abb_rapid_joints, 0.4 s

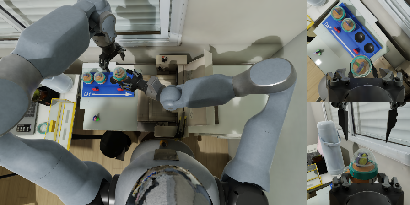R joints -142 -71 83 110 98 22 24, 460 214 209, 46 83 -31, 86 -51 -10, 64. L joints 93 72 -50 -88 126 19 -70, 472 212 294, -8 4 -100, 74 -67 -9, 80. Camera 145 9 1002, 22 5 -97, 1 -100 -5
T_ROB_R: MoveAbsJ [-141.9,-70.5,83.3,109.9,98.0,21.7,24.0], vmax, fine, tool0;
T_ROB_R: g_MoveTo 63.8;
T_ROB_L: MoveAbsJ [93.1,72.3,-50.3,-88.0,126.0,19.2,-69.5], vmax, fine, tool0;
T_ROB_L: g_MoveTo 80.2;

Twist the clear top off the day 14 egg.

T_ROB_R: MoveAbsJ [-143.3,-70.8,84.9,108.9,97.4,20.0,24.4], vmax, fine, tool0;
T_ROB_R: g_MoveTo 23.1;
T_ROB_L: MoveAbsJ [93.1,72.3,-50.2,-88.0,126.0,19.2,-69.5], vmax, fine, tool0;
T_ROB_L: g_MoveTo 80.4;
